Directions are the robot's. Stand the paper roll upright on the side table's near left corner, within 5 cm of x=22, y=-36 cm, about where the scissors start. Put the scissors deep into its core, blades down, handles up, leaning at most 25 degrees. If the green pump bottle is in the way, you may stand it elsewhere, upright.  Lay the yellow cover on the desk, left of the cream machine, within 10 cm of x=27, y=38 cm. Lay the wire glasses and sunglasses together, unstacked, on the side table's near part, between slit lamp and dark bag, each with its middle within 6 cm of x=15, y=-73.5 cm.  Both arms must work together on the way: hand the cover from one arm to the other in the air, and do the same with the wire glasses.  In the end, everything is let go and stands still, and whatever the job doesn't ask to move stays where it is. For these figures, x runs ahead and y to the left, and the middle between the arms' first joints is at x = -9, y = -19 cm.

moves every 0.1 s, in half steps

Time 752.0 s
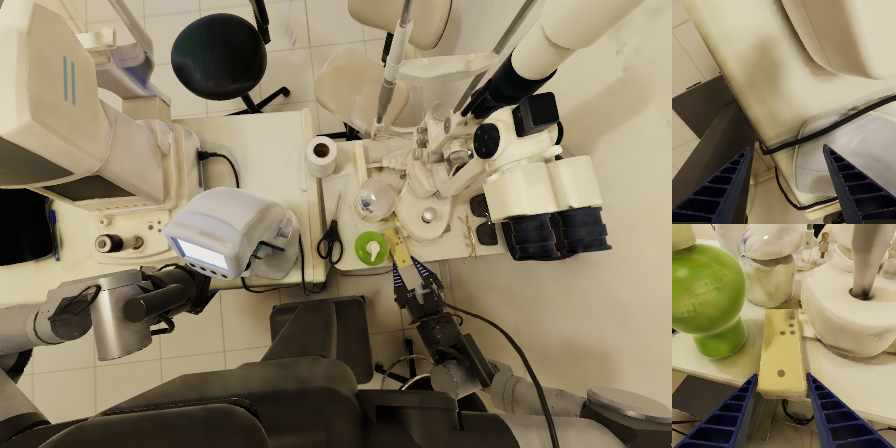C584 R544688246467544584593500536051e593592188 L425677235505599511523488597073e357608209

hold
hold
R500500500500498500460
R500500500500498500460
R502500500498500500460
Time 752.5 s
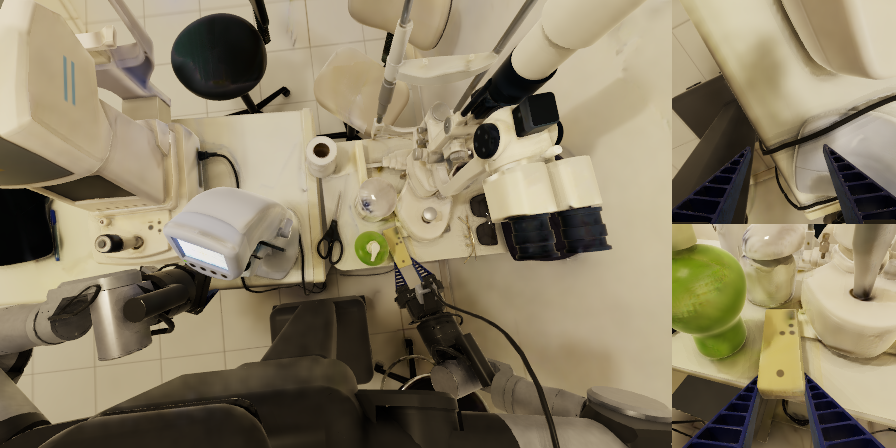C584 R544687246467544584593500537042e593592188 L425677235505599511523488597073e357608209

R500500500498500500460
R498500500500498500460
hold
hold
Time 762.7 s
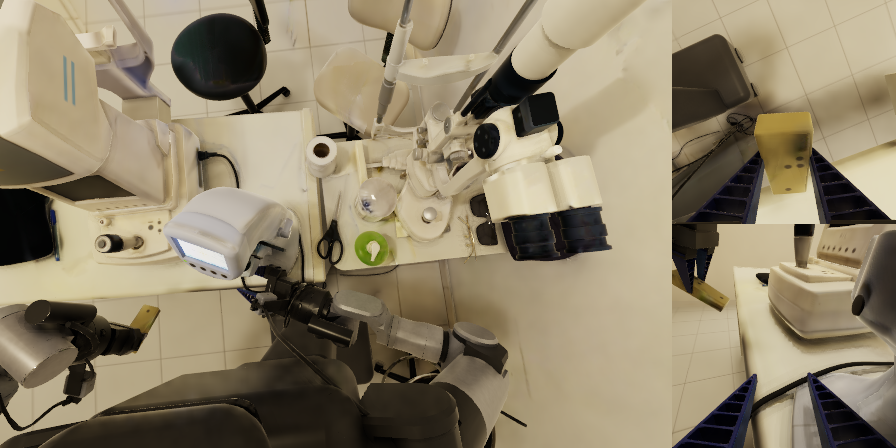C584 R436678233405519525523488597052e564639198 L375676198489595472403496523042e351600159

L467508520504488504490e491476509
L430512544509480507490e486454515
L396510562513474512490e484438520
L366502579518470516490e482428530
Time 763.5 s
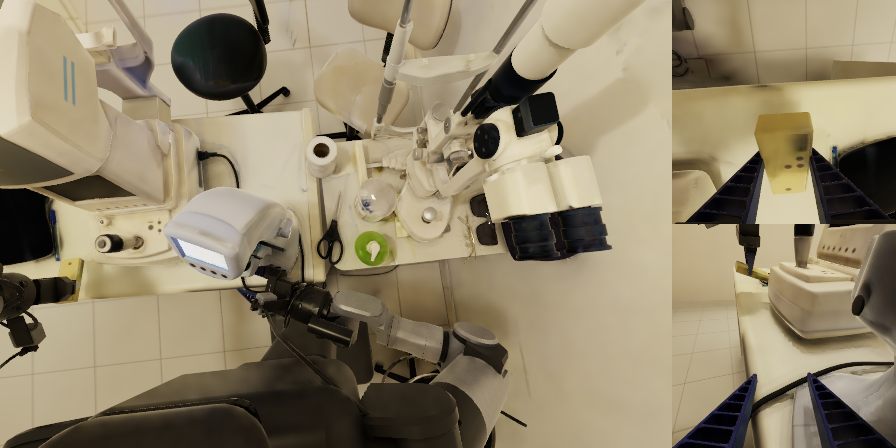C584 R436678233405519525523488597052e564639198 L332674227476597493404476490042e347578169

L426470548515494512490e500472520
L470488517506496505490e501490508
L494498503
hold
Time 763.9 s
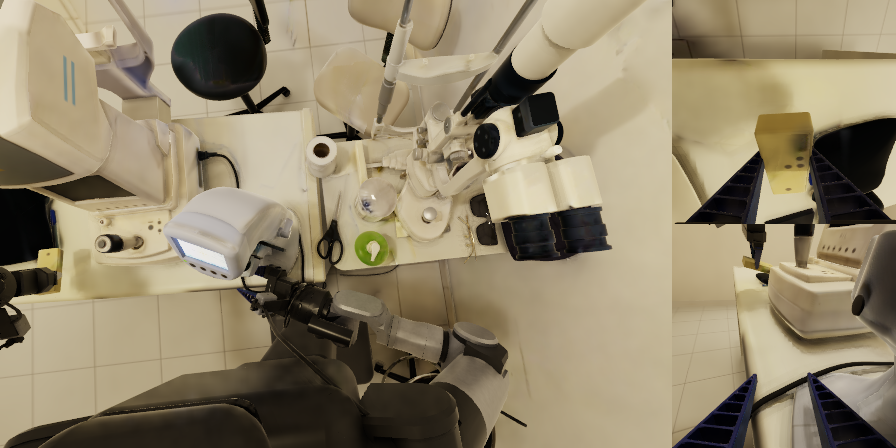C584 R436678233405519525523488597052e564639198 L322670233471596499405472485042e347575172

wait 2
L502506502500502498490e500502502
L509520511505504491490e498510500
L518540520510506481490e498520500
L523552529513508475490e498530502
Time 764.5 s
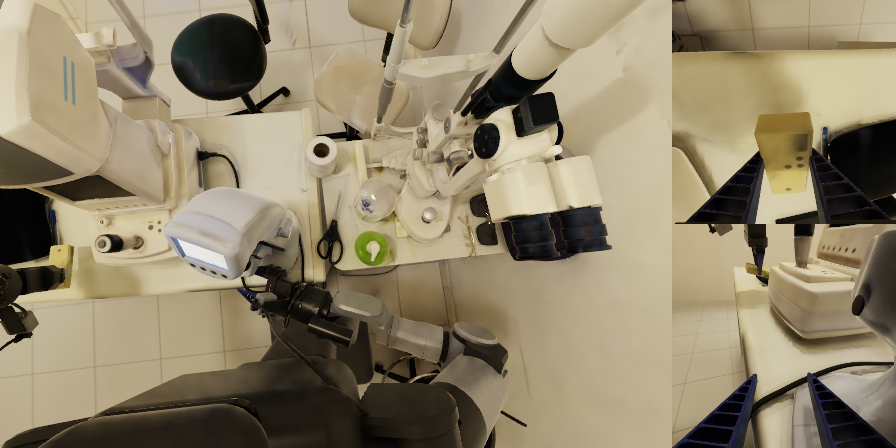C584 R436678233405519525523488597052e564639198 L325676236481598505402482489042e347577172

L522556539517508476490e497536506
L519556548523508478490e497536508
L514552550522508482490e499536512
L507542545519508488490e498534514
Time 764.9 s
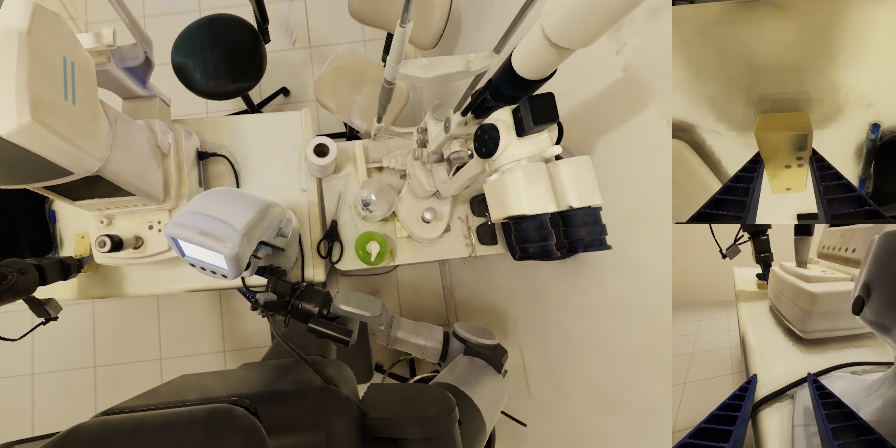C584 R436678233405519525523488597052e564639198 L329687246496598521400498494042e346584174

L501530540517506494490e501526512
L499518524510502497490e499516508
L501508510e500506504
hold
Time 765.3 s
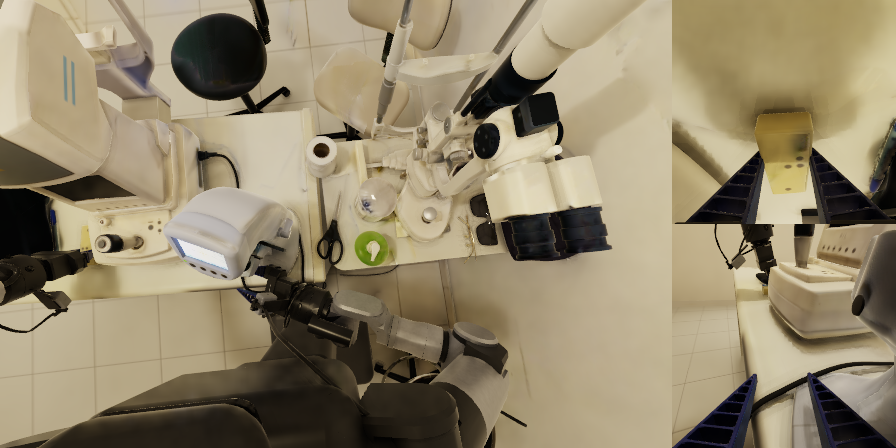C584 R436678233405519525523488597052e564639198 L329690250499596527400500496042e346587175

hold
hold
hold
L500500500500500500517
L500500500500500500517
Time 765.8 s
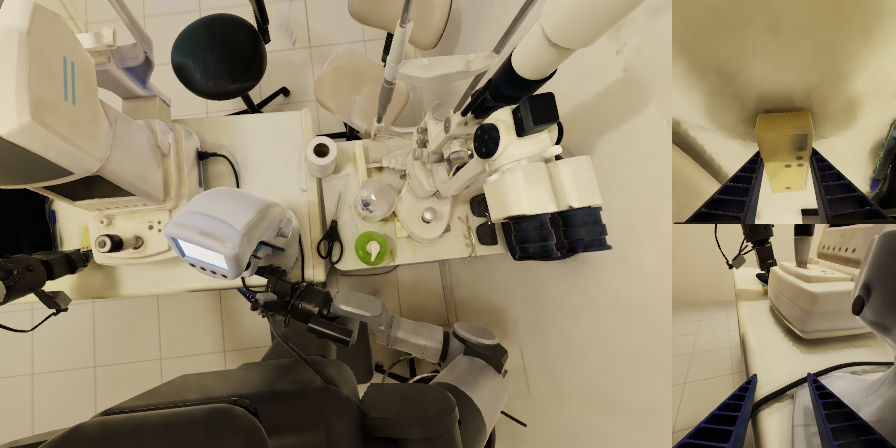C584 R436678233405519525523488597052e564639198 L329690251499596527400500496043e346587175

L500500500500500500514
hold
hold
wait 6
L500492502e500500498
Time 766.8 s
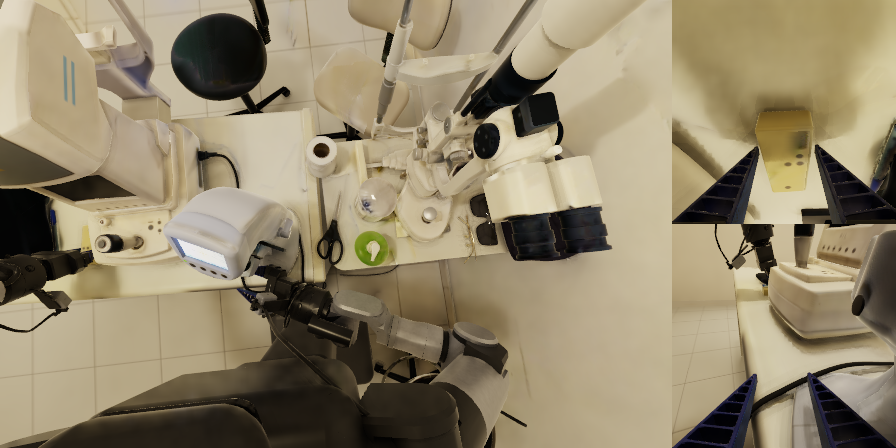C584 R436678233405519525523488597052e564639198 L329690251499596527400500496057e346587175

L500468504496502500500e500498496
L498444502490504501500e501498494
L492428501489502505500e501496492
L488430497491500505500e501496492
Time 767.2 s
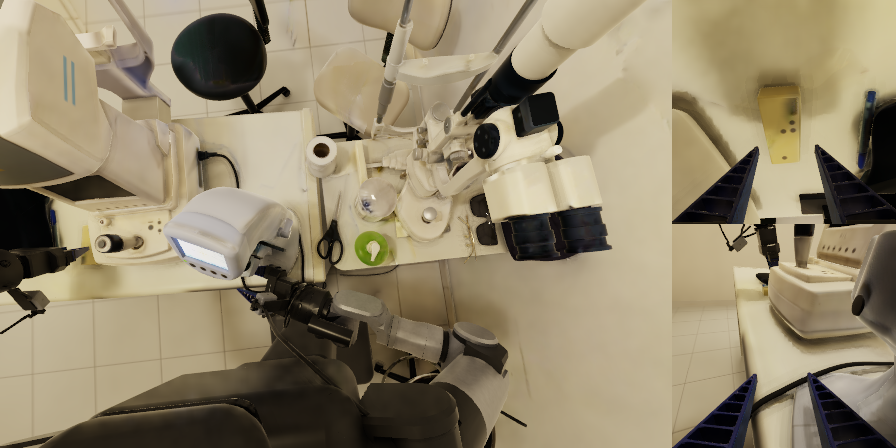C584 R436678233405519525523488597052e564639198 L328678251498598520400498498057e346587174

L491452495494500503500e501498494
L494480497e500500498
hold
hold
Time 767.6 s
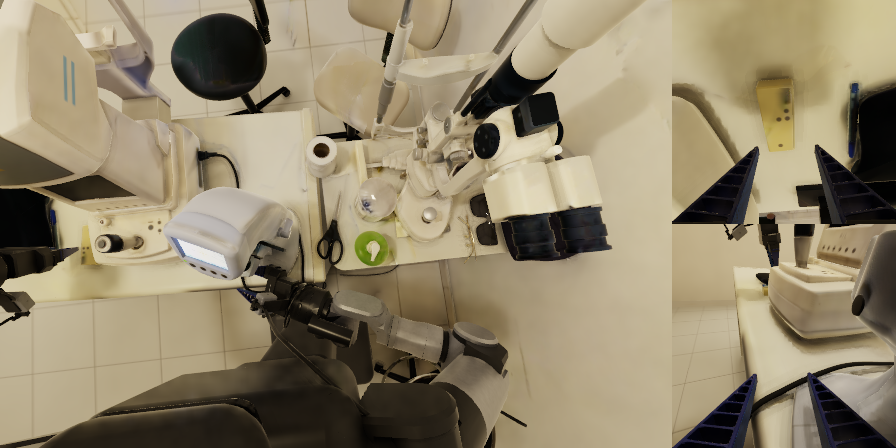C584 R436678233405519525523488597052e565639199 L327674250497598519400497498057e346586174

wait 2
R504500498498498498500e505496509
R521502496495496491500e524478535
R545504497490494483500e545452566
R570502504487494474500e558424589
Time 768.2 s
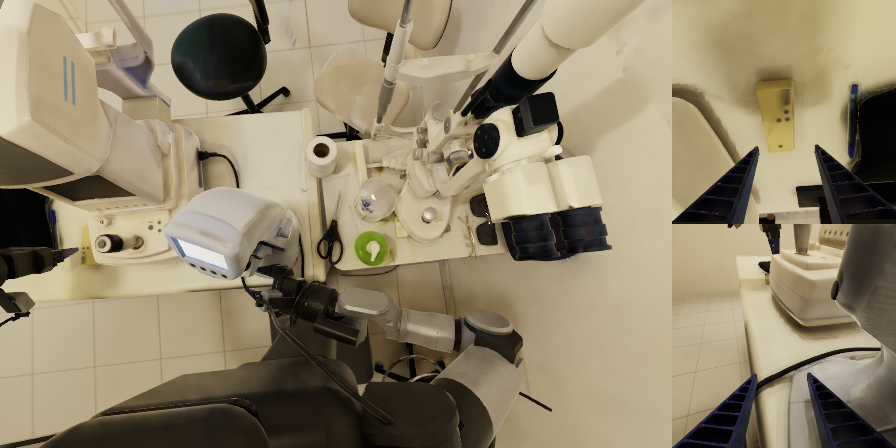C584 R443679233407529521520493598052e570631207 L327674250496598518400497498057e346586174

R593498517483502470500e561398596
R609490533484512466500e557380585
R614480543488520466500e547372566
R605472548491526475500e535382542
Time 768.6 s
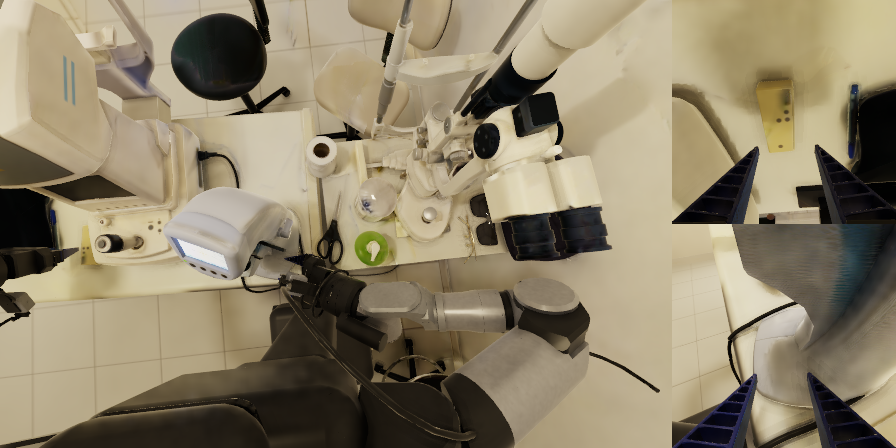C584 R464678240417551525528499596052e581610223 L327674250496598518400497498057e346586173

R586470542494524481500e526402521
R551478526497516488500e513440508
R519490508500506496500e504478502
R504498500
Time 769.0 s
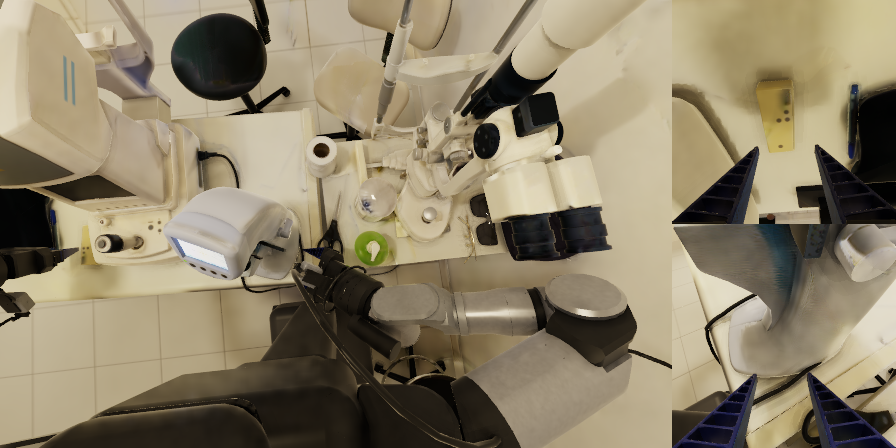C584 R475673246426558533540498592052e584597225 L327674250496598518400497498057e346586173

hold
hold
hold
R503504506498502500500e500500502
R505506525498510498500e495506506
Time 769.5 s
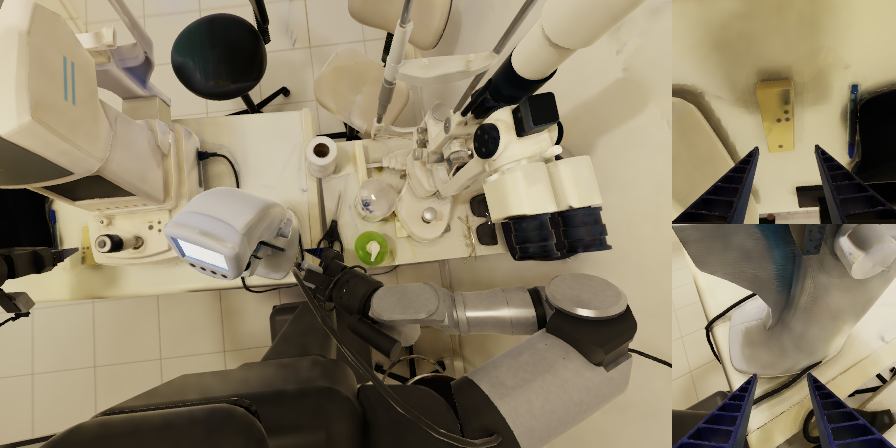C584 R476674246426559533540499592052e584597226 L327674250496598518400497498057e346586173

R512510554496522496500e490514513
R514512574493534495500e484520518
R520516591493542495500e479526524
R523514595491548495500e475528525
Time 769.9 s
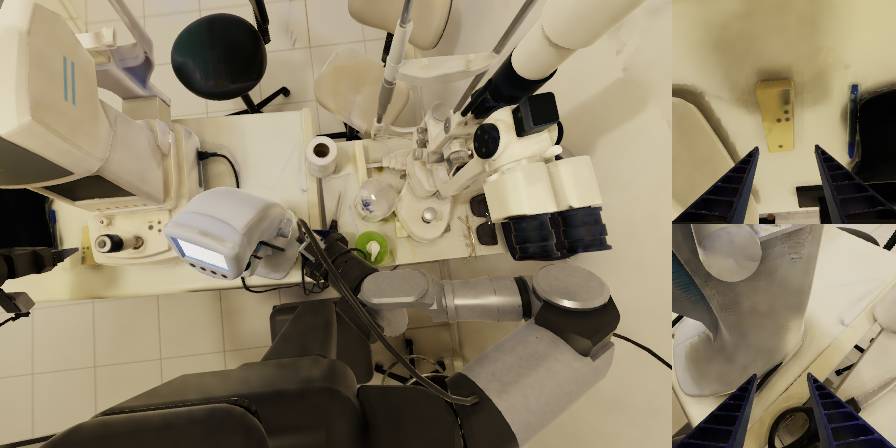C584 R480678262440565548564503576052e580601230 L327674250496598518400497498057e346586173

R531516594485552492500e471530527
R534512587481556494500e467530528
R538508573479558494500e462530530
R538506553477558493500e460530530
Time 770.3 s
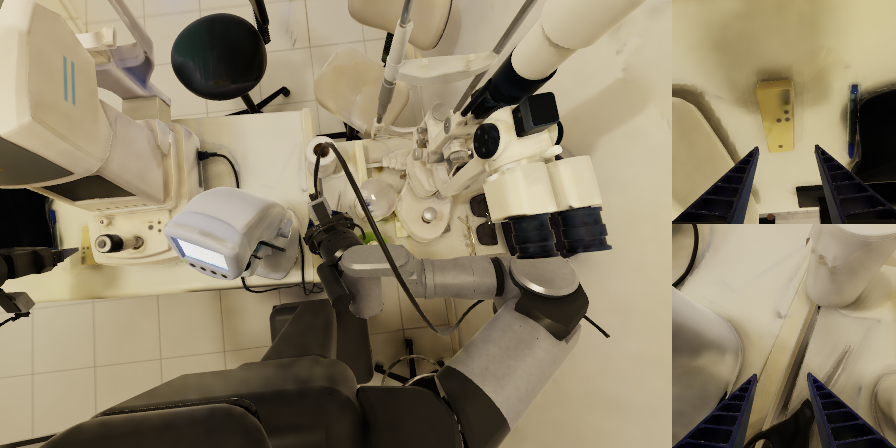C584 R489681277467577555590508542052e573608235 L327674250496598518400497498057e346586173

R535504532475556493500e458528529
R529500511471550493500e457526527
R523496493469546492500e457524525
R518490480471540493500e459520523
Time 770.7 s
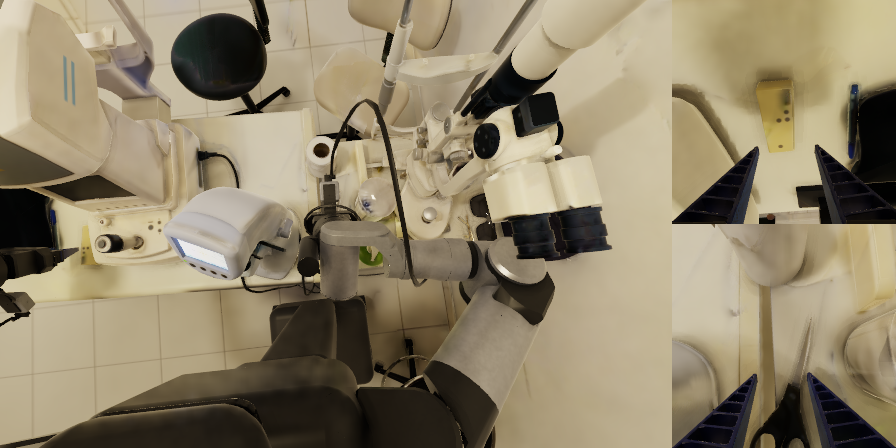C584 R495682277489588546599508508052e565612240 L327674250496598518400497498057e346586173

R513486471471532493500e463516520
R510482469475526493500e466514516
R505482472479520494500e472512513
R503486476484512496500e479508510
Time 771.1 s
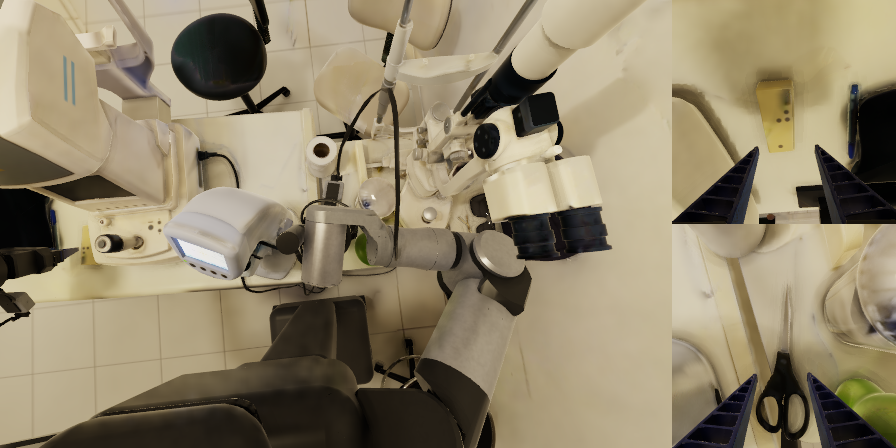C584 R497679269503596527599501487052e558616244 L327674250496598518400497498057e346586173

R501490488492508499500e489504505
R498496496e494502503
hold
hold
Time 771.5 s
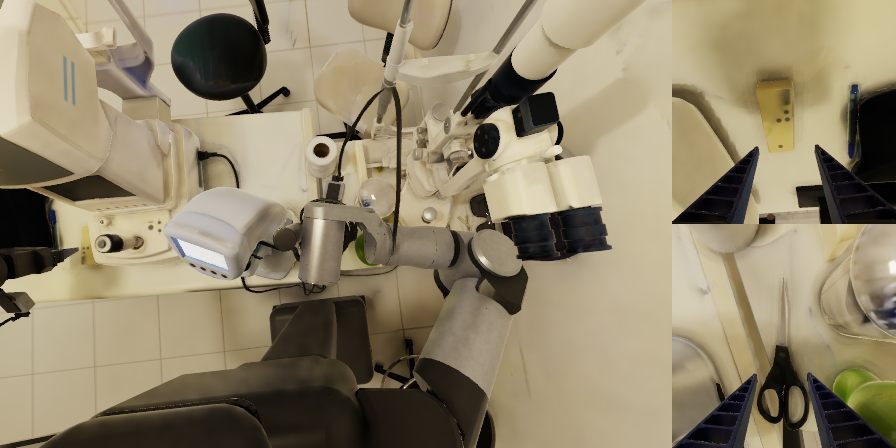C584 R497678268503597524599500485052e557616244 L327674250496598518400497498057e346586173

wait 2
R499522508e498506496
R500564520e499520488
R506578515e500524484
R510546503e501514490
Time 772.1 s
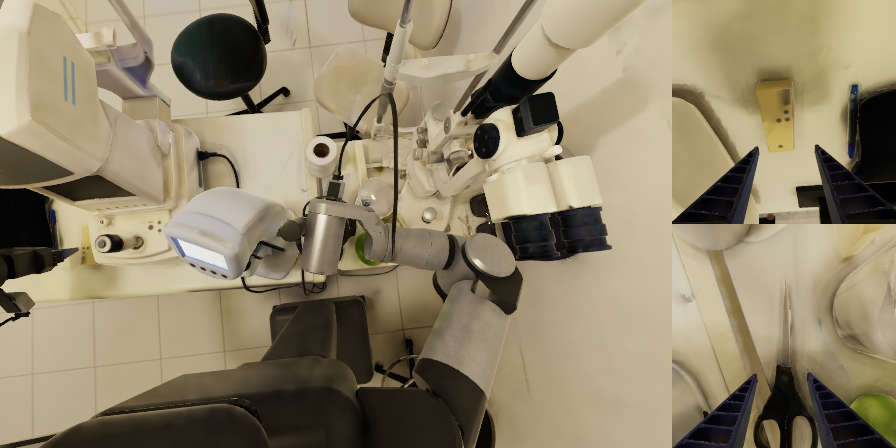C584 R498688271503597524599501484052e557619242 L327674250496598518400497498057e346586173

R504512498
hold
hold
hold
R498502498500498500460
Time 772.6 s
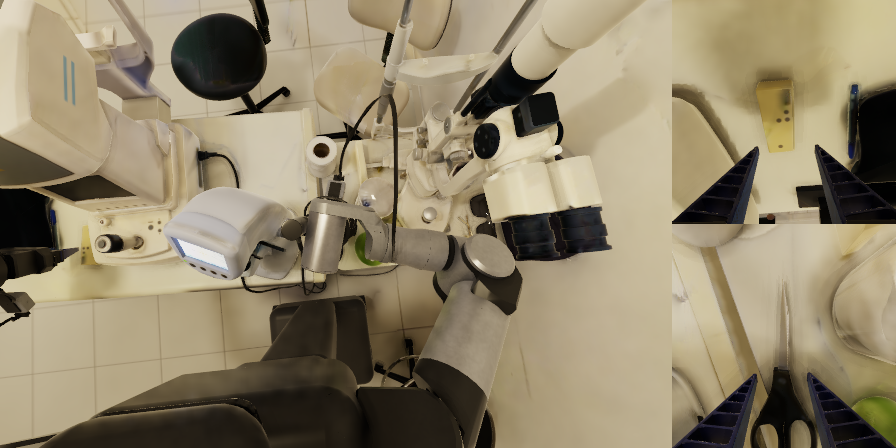C584 R498689271504597524599500484045e557619242 L327674250496598518400497498057e346586173

R498502500500498500460
R500500500500498500463
R500500500500500500481
R500500500500500500481
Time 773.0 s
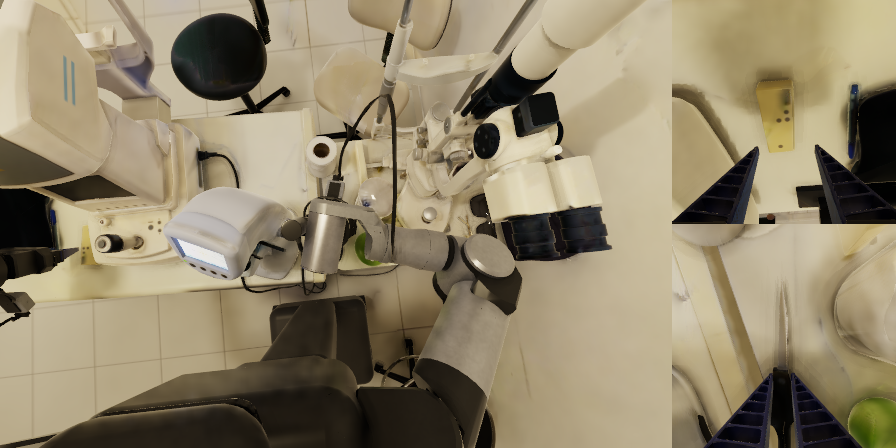C584 R498689271503597524599500485020e557619242 L327674250496598518400497498057e346586173

R500500500500500500481
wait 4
R500498502500502500490e500500500
R501492506504508502490e504498498
R500482514507518507490e508498497
R499472524513526512490e515496494
R501464530516534516490e517494492
